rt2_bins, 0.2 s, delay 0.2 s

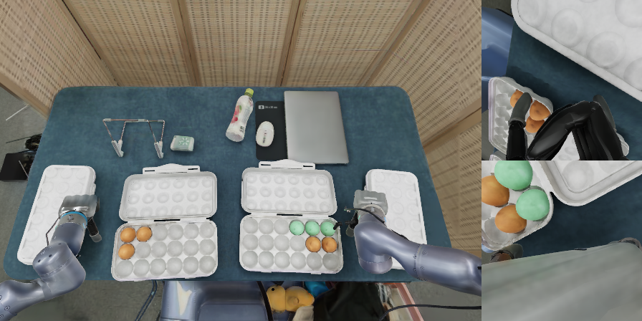R 345 -371 71, -31 12 -94, 80 -50 -33, 92, tips 3 71 140, 1 153 148, -17 76 98, -26 86 79, -42 85 69. L 330 401 69, -25 -23 -94, 86 40 -33, 92, tips 19 72 139, 31 154 148, 33 79 88, 40 87 67, 56 85 58. Camera 225 -19 858, 36 -1 -93, 0 -100 1

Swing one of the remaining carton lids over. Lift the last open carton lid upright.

0 144 142 132 142 122 135 21 128 128 128 128 128 128 128 128 128 128 128 128 128 128 128 143 116 131 114 123 126 19 128 128 128 128 128 128 128 128 128 128 128 128 128 128 128
